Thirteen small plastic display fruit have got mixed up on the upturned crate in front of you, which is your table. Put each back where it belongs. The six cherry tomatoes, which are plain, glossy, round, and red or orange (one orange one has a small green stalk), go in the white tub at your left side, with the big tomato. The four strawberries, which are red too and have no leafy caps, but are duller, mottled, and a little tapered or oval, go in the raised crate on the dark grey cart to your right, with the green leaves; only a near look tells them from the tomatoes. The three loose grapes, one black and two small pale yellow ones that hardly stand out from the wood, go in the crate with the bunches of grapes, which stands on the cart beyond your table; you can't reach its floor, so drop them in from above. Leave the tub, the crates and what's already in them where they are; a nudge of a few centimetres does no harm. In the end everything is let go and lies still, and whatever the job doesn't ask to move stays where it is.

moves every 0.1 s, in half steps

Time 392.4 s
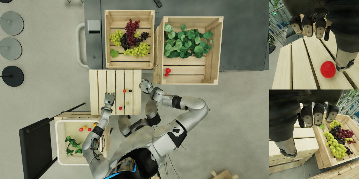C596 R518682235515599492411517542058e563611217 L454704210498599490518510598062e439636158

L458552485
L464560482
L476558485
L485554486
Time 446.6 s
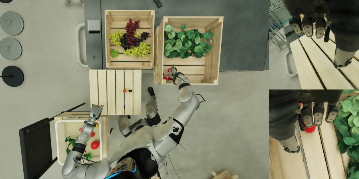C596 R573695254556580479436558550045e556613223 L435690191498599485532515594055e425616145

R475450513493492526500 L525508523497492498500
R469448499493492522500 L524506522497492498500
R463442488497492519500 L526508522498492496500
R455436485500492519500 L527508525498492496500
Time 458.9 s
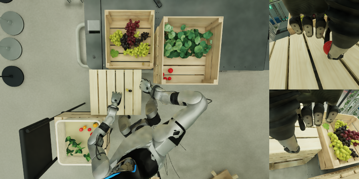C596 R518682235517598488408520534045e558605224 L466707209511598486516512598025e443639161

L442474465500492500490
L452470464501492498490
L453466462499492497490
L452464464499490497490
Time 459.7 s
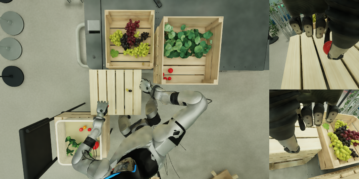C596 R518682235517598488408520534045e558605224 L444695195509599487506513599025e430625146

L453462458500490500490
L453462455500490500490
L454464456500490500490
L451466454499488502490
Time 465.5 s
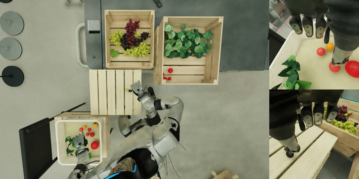C596 R499698228479595475446510584044e547632215 L403689138490596474449517584045e429608128

R484520499498530506500 L516486534505504496500
R489516502500526504500 L514486530507502497500
R486516496500526504500 L514486530506502499500
R482518491497526505500 L512484529506504499500
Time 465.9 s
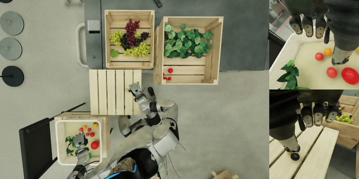C596 R495702226469593478465510593044e542638209 L406686142492596475449517584045e429605128

R491514496498518503500 L512490526504504498500
R492510497498516503500 L510490525506504499500
R490508493498514503500 L508490524
R487508491497516505500 L508488524
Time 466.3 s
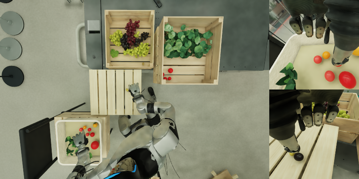C596 R493704226465592480474511596044e539641206 L407685144492597476450517585045e429603129

R488510492498516503500 L509488523
R489510491498516503500 L508488524
R491508492498512503500 L509490523506504499500
R496504495499506502500 L506494520506504499500
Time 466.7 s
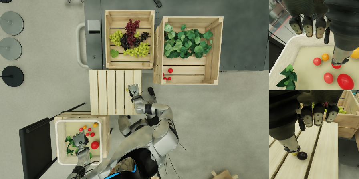C596 R491705225462591482483512598044e537642203 L408683145492597476450517585045e429602129

R498502496 L504496517
R497500493 L504498517
R497500493 L504498517
R495500492 L502498516
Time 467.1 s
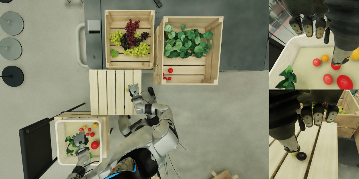C596 R491705225462591483484512598044e537642203 L408683146492597477450517585045e429601129

R495500492 L501498513
R496500495 L502498508
R498500496 L502500504
hold
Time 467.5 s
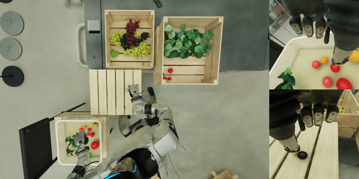C596 R491705225462591482483512598044e536643203 L409683147492597478451516586045e429601129

hold
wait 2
R495516492
R493534486
R497550486
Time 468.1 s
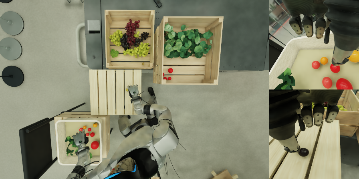C596 R490709223461591483483511598044e534643201 L409683147492597478451515586045e429601129

R499556490
R505554496
R506548502
R507538504
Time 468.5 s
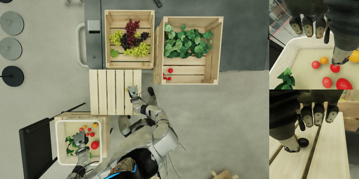C596 R489717222462591483483511598044e528644199 L409683147492597478451515586045e429601129

R508530503
R508522503
R508516503
R507512504500502500484
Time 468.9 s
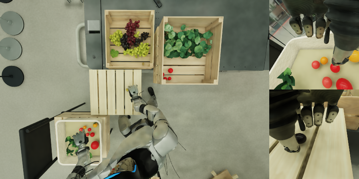C596 R490721222462591483482511598039e524644198 L409683147492597478451515586045e429601129

R503510502500502500484
R503506502500502500469
R503504502498502499474
R502502501498502499485
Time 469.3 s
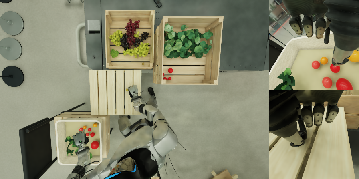C596 R490721222462591483482510598018e523644198 L409683147492597478451515586045e429601129

R503502502498502499485
R503502502498502499485
R502484501
R502466501
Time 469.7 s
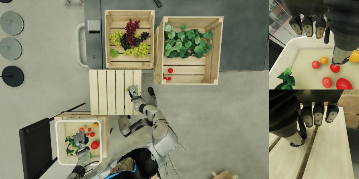C596 R490720222461591483484512598018e525644199 L409683147492597478451515586045e429601129

R494436498
R492418497
R488436497
R491468496
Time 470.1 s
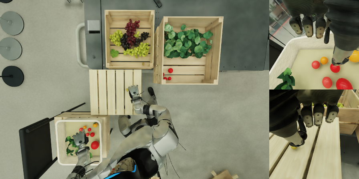C596 R490710222462591483484512598018e534644201 L409683147492597478451515586045e429601129

R497492498
R497496498
hold
hold
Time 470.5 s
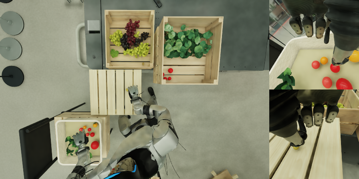C596 R490709222461591483484512598018e534644200 L409683147492597478451515586045e429601129

hold
hold
hold
R507500526504498498490
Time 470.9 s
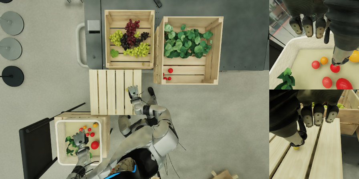C596 R490709222462591483484512598018e534643201 L409683147492597478451515586046e429601129

R514500552508498495490
R518500569510498495490
R520498572510500495490
R520496572509500494490
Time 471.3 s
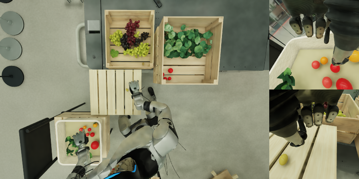C596 R493709233465593488482506598018e534642206 L409683147492597478451515586046e429601129

R520496572509500494490
R523494572509500494490
R524494573509500494490
R524490573509502494490
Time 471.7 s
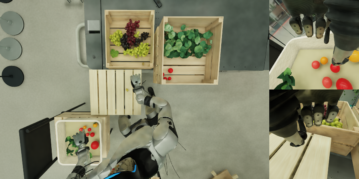C596 R496708246469595493480501598018e534640211 L409683147492597478451515586046e429601129

R523488575508502495490
R526486574508502495490
R528484575508502495490
R528480575509504494490
